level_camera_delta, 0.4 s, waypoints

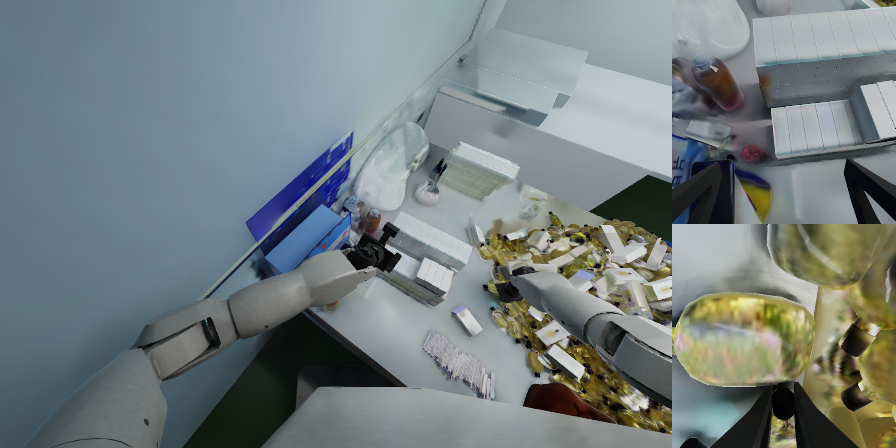R 703 983 255, 21 98 -5, 98 -21 6, 15. L 166 727 352, 45 71 53, 76 0 -65, 90. Base. Camera 999, 1 85 53, 100 -1 0

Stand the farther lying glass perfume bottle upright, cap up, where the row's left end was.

R481460512500502500492 L500499501501500500501 B500500500
